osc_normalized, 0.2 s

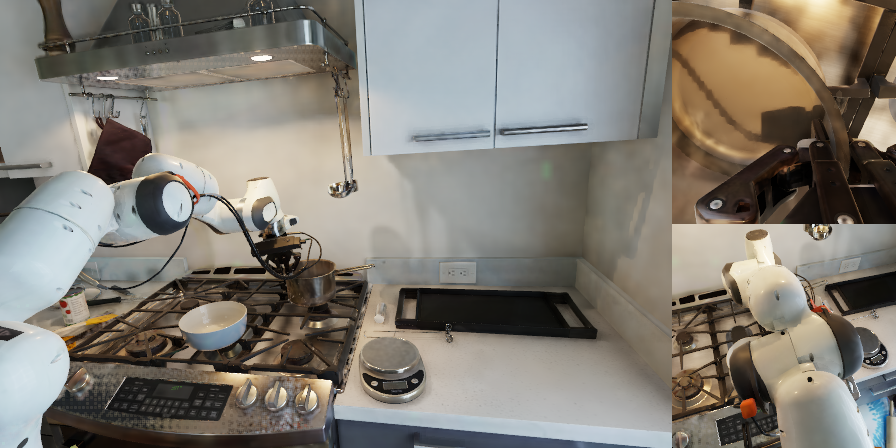R 768 283 116, 18 -2 -98, -62 77 -12, 11. Camera -12 -566 587, 75 61 -25, 61 -79 -8

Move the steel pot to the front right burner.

[-0.003, -0.004, 0.028, -0.005, 0.006, 0.006, 1.00]
